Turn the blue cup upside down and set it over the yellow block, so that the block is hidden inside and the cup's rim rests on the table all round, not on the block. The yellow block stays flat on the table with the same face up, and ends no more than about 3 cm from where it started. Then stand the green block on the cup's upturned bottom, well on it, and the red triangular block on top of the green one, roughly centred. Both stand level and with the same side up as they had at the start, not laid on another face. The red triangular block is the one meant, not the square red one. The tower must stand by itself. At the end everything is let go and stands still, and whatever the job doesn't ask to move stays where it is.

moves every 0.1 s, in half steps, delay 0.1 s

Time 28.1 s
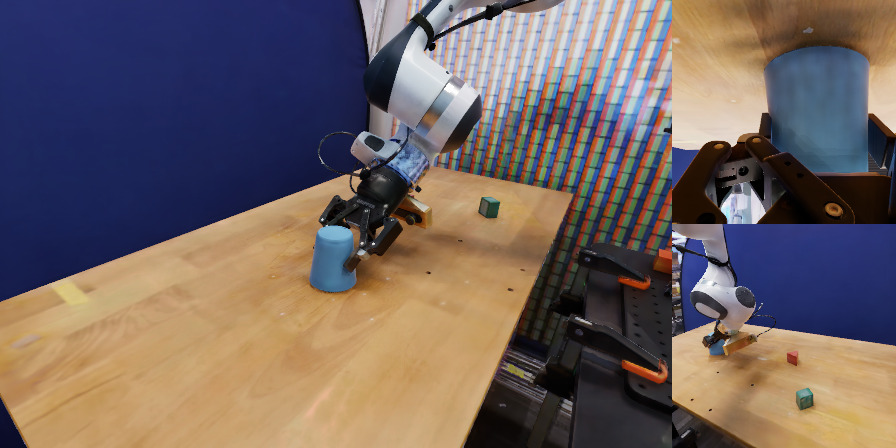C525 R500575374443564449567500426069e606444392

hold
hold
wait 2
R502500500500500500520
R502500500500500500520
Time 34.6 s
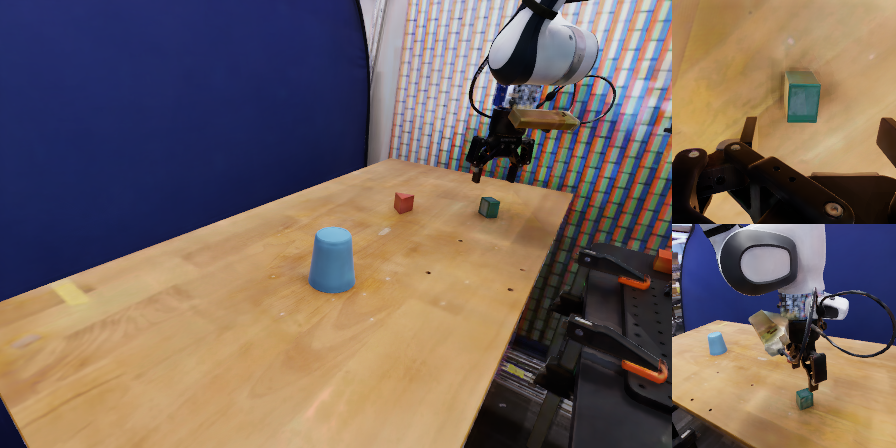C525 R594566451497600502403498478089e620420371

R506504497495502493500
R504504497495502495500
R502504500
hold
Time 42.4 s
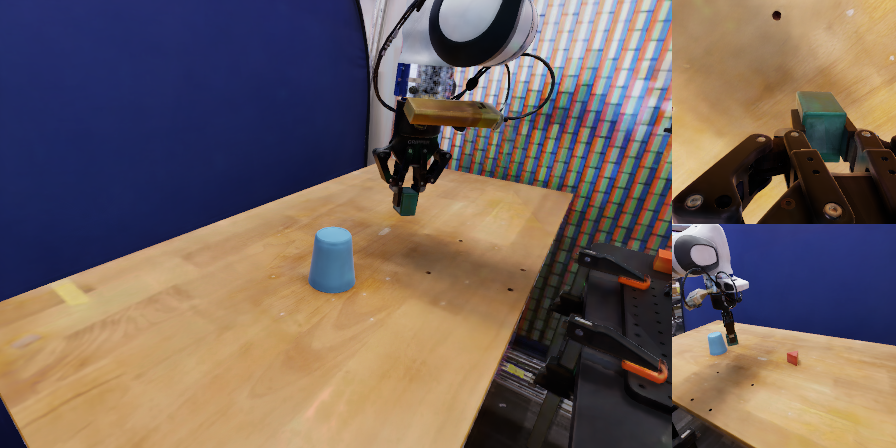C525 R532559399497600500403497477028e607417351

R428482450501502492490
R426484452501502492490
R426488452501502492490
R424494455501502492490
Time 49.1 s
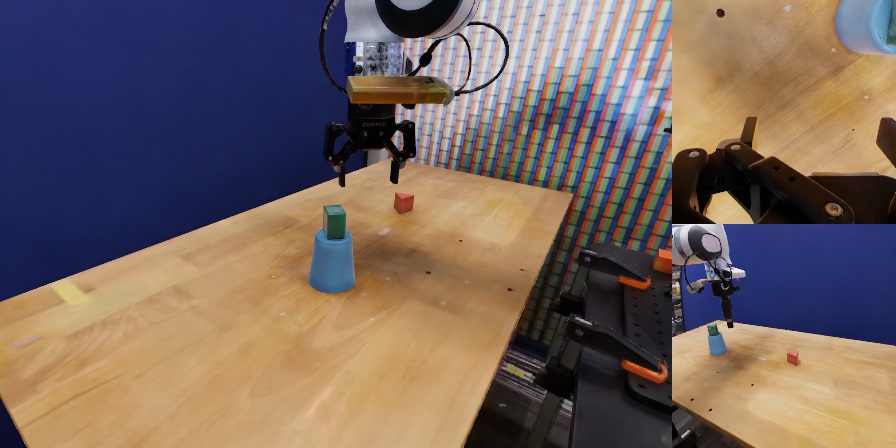C525 R517553399503600500402503480088e601420352

R527532583499500508500
R527534583499500508500
R527536583499500508500
R525536585499500506500
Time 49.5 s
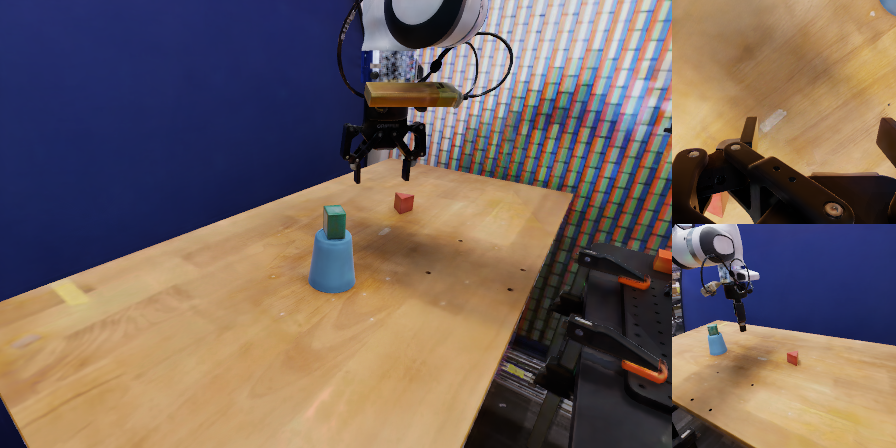C525 R524555411503600500402503481088e602421356

R523534586501498506500
R521532588501498508500
R518532590501498508500
R518534592501500508500
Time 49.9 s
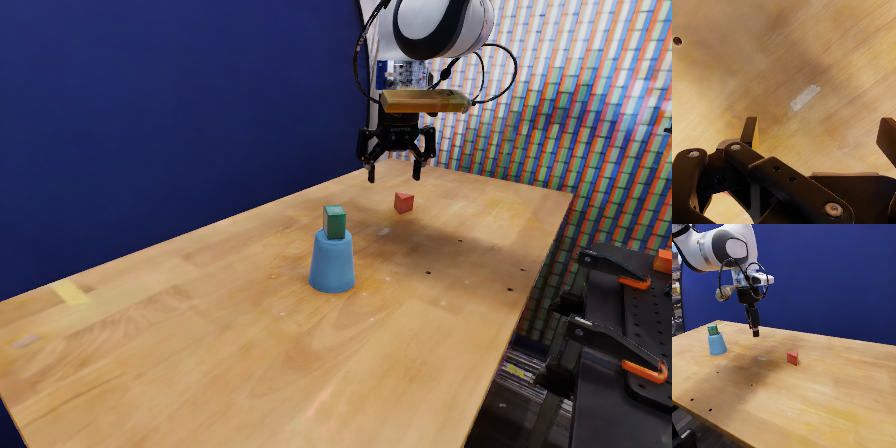C525 R531558421504600500402503482088e602422360

R519534596501500506500
R519534596501500506500
R519536598501500506500
R516534595501500506500
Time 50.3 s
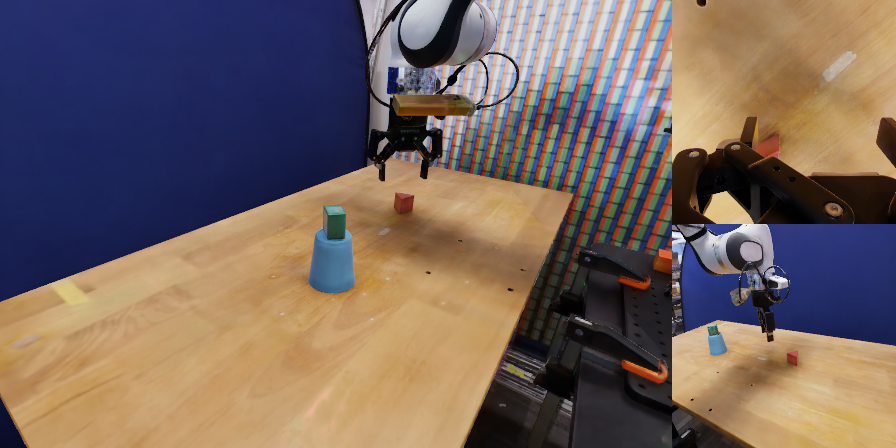C525 R538560432503600500402503482088e602424365

R513534587501498506500
R507530574501498506500
R501528563501498506500
R498524555
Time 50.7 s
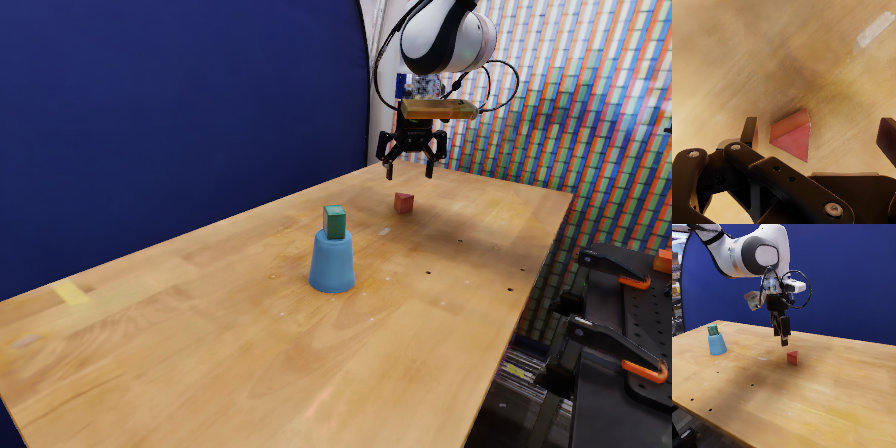C525 R544563444503600499401502483088e602427370

R497522549
R496520543
R494520539
R493518533
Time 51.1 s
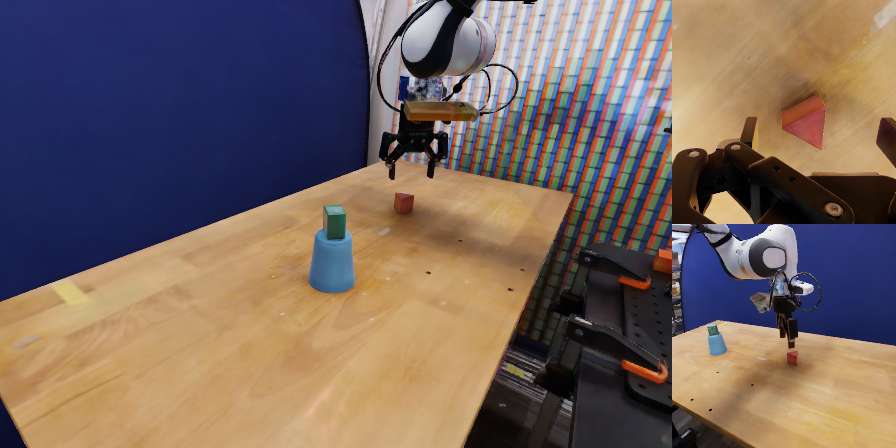C525 R546565449502600499401502483088e602429373

R493518533
R493518533
R495518533
R494518529
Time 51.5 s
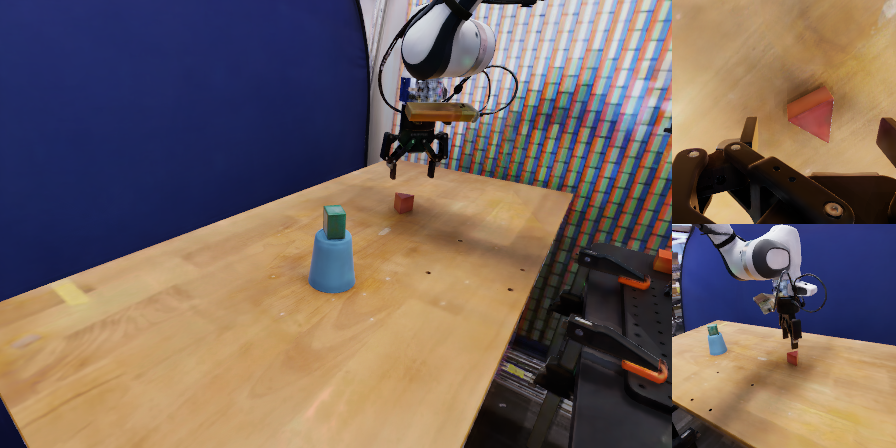C525 R547565451502600500401502483088e602430374

R492516526
R489516520
R487514518
R486514516
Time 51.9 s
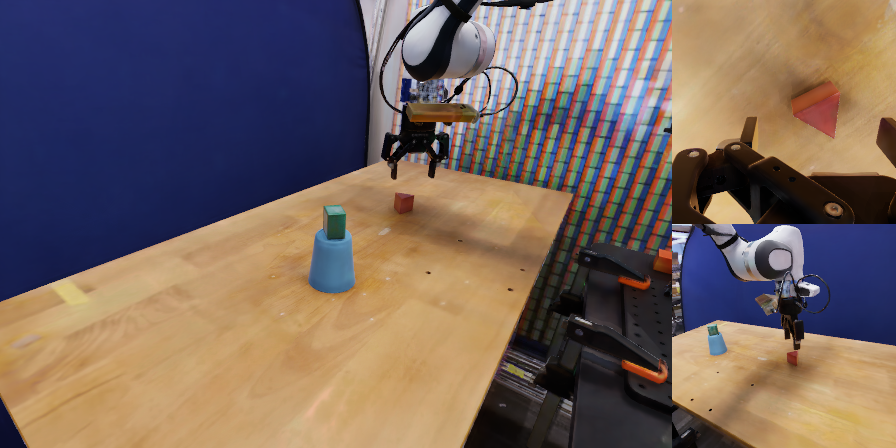C525 R548566453502600500401502483088e602431375

R486514516
R490512516
R492510511
R495506507
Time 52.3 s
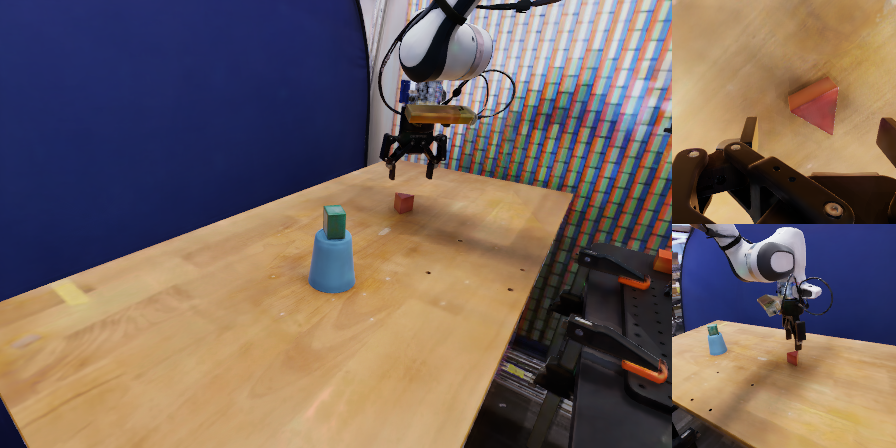C525 R547567454500600499402500482088e601432376

R494502503
hold
hold
hold
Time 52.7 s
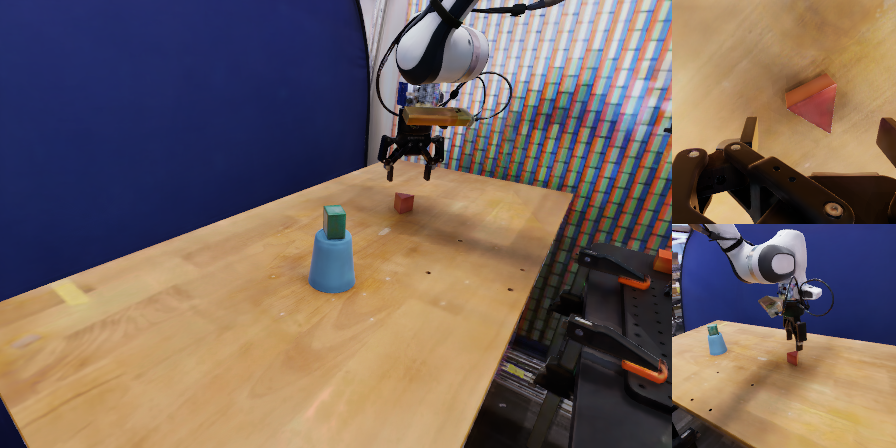C525 R546568455500600499402500482088e600433376

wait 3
R502498498
R503498495
R503498495
R503506495500502500483
R503516495500502500483
R502532498500502500486
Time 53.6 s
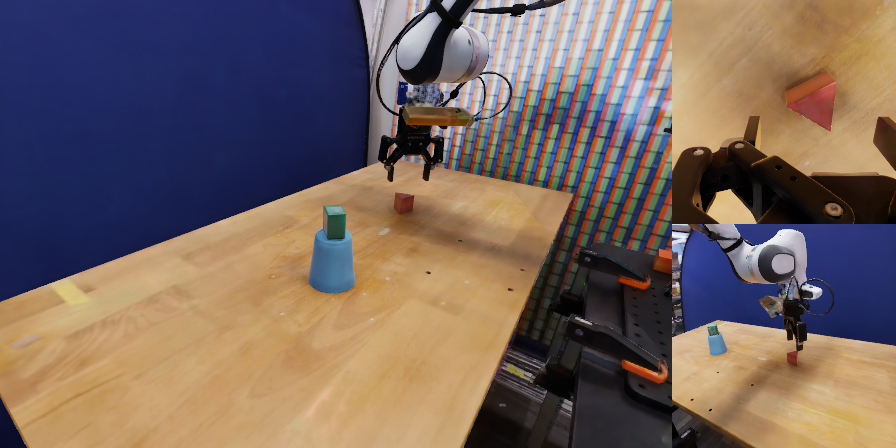C525 R546568455500600500402500482080e599433376

R502544500
R500548500
R498548500
R496542501
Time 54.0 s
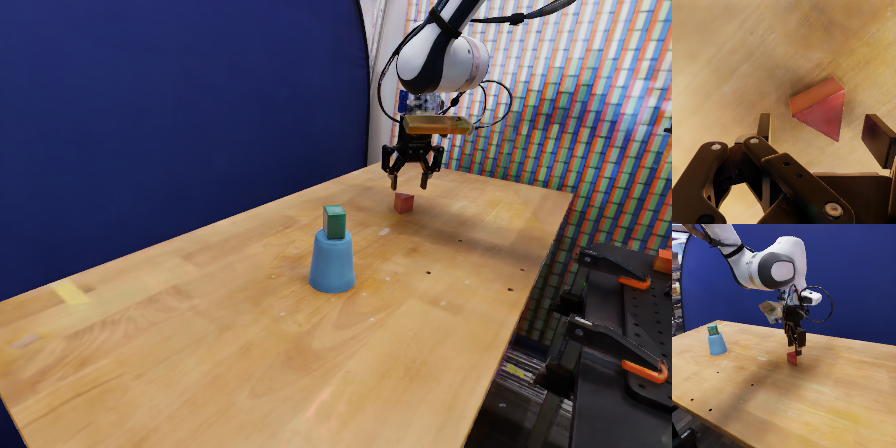C525 R547573455500600500401500483071e598435377

R492534501
R490528501
R490526503
R488520504
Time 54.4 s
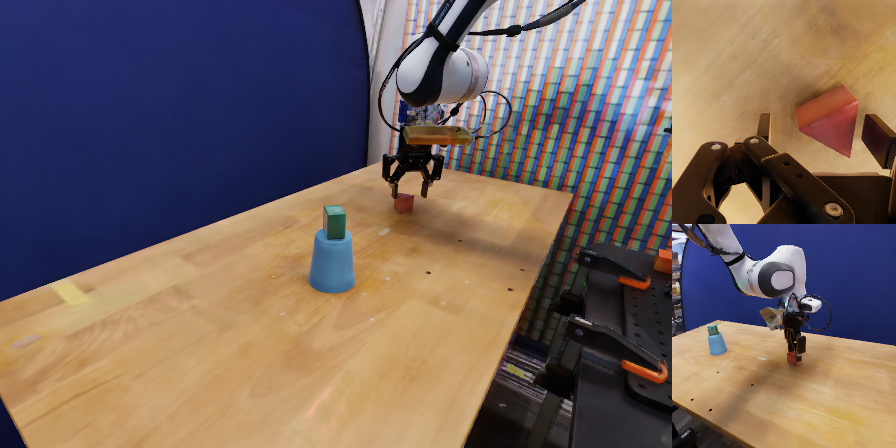C525 R547577455501600500401501483071e597437379

R488520504
R486522504
R486518504
R486514504
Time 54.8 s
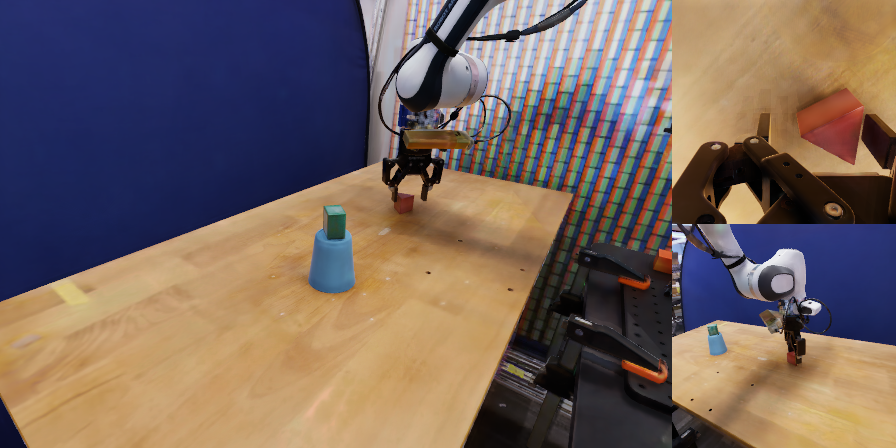C525 R548579455501600500401501483071e596438379

R486510504
R488508504
R490506503
R494506503
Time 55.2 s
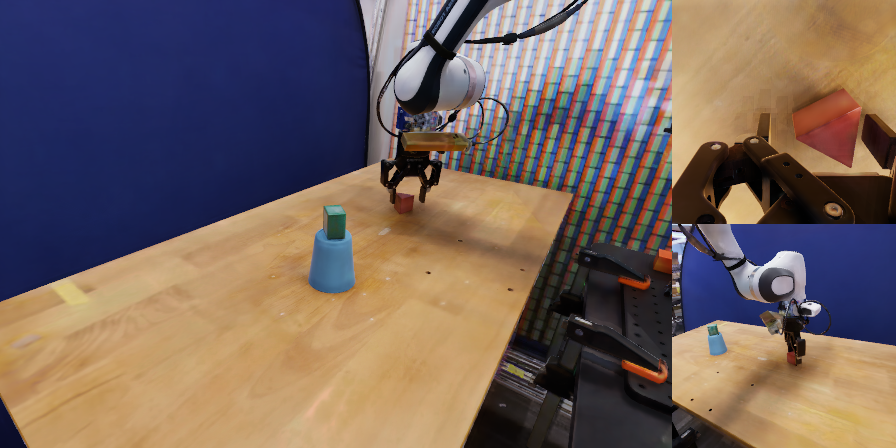C525 R546580455501600500401501483071e596439380

R498504502
hold
hold
hold
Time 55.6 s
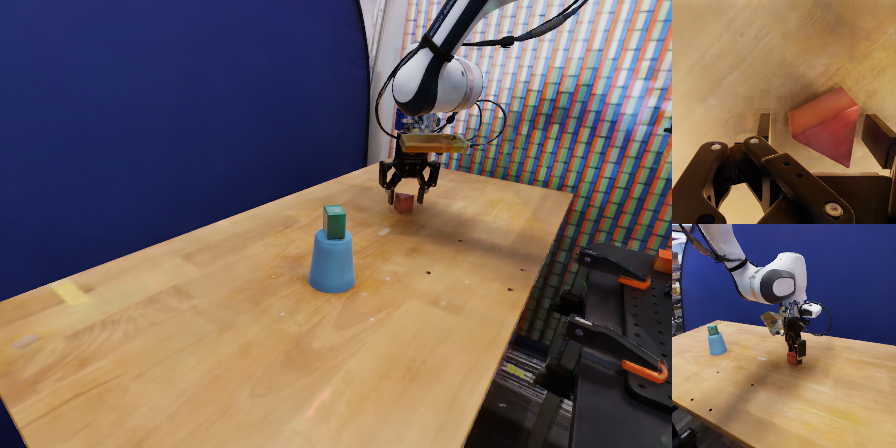C525 R546581455500600500401500483071e596440381

R502498498
R501498496
R502498498
R502498498
R502498498
R502498498
R502498498500500500460
R502498498500500500460
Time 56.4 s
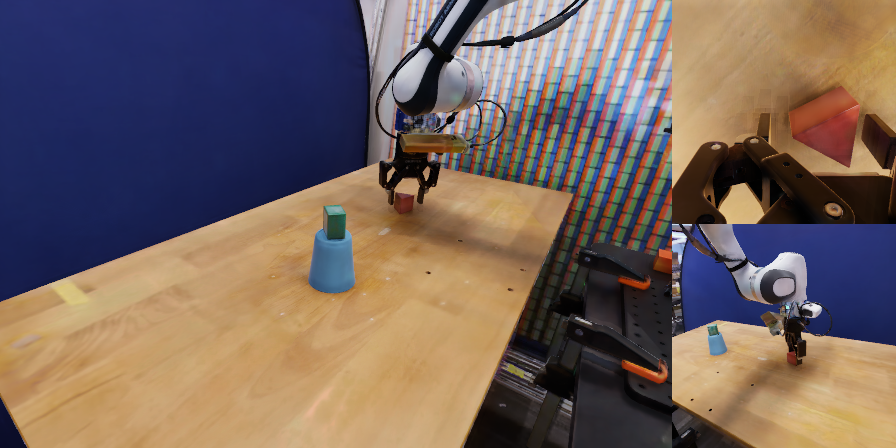C525 R546581455500600500401500483069e596440381

R502498498500500500460
R502498498500500500460
R502498498500500500460
R502498498500500500460
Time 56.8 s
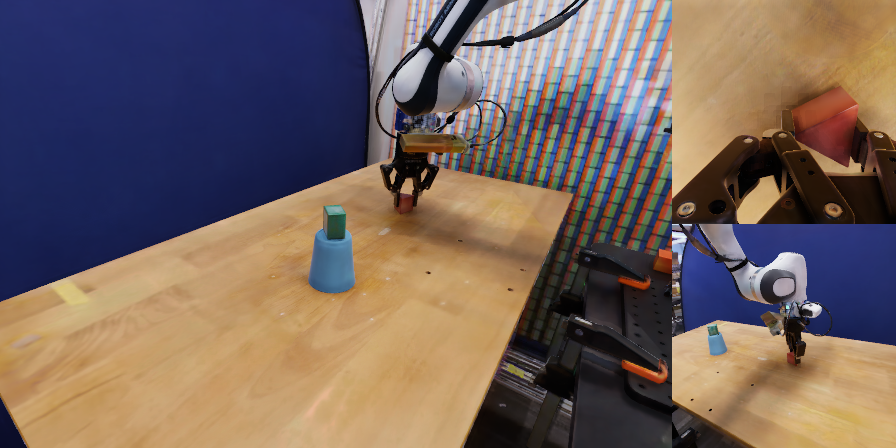C525 R546581455500600500401500483041e596440381

R502498498500500500460
R502498498500500500460
R502498498
R502498498
R502498498
R502498498
R501488496
R501480496
R494462485
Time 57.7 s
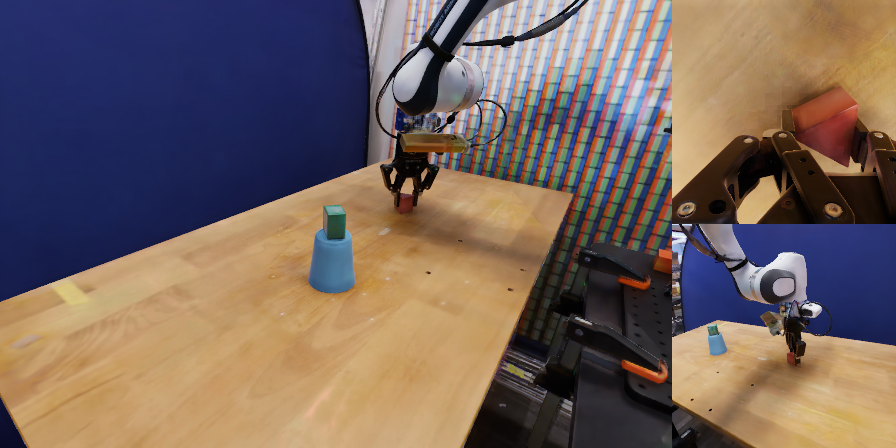C525 R546581455500600500401500483041e596440380

R488450475
R479446453
R470446434
R466452420
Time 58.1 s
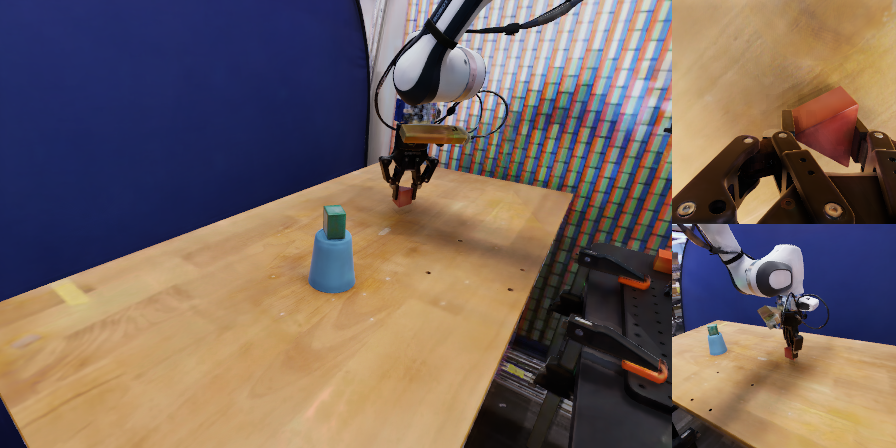C525 R543575452499600500402499481041e597436377

R465456414
R467458414499504496490
R469458418501504494490
R472456421501504494490
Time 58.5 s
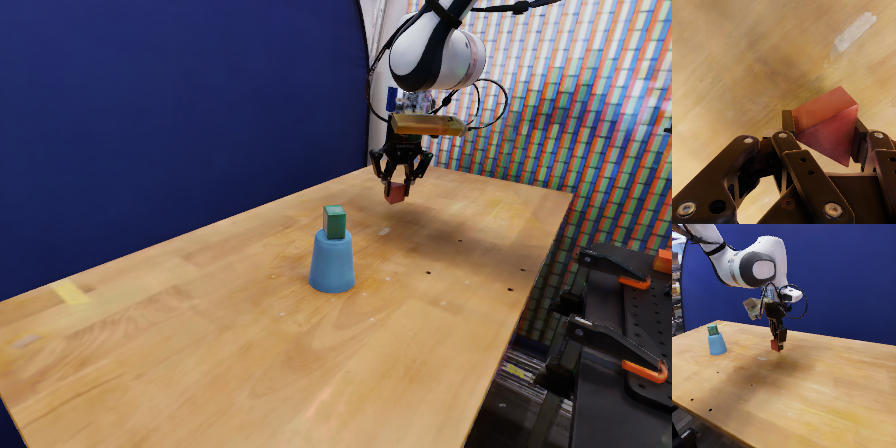C525 R537570442498600500402498481041e597431371

R472456423501504494490
R475456427503504493490
R475456429503504493490
R475456429503504493490
